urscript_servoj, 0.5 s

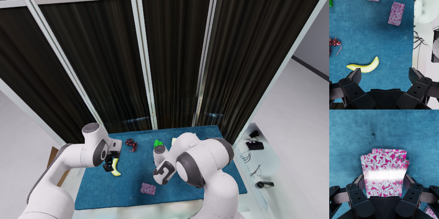R joints 6 20 20 -147 -22 163 91, 370 -28 13, -3 0 -100, -100 0 3, 69. L joints -1 -40 0 -153 0 112 45, 330 246 312, -1 -1 -100, -100 2 1, 85. Camera -46 -65 1108, 70 -1 -71, -4 -100 -4
servoj([0.1087, 0.3463, 0.3559, -2.5667, -0.3790, 2.8498, 1.5950]) # right
rq_move(47) # right
servoj([-0.0135, -0.6969, 0.0051, -2.6737, 0.0010, 1.9616, 0.7917]) # left
rq_move(0) # left

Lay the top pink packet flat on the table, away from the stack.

servoj([0.1046, 0.3547, 0.3615, -2.5554, -0.3706, 2.8371, 1.5874]) # right
rq_move(0) # right
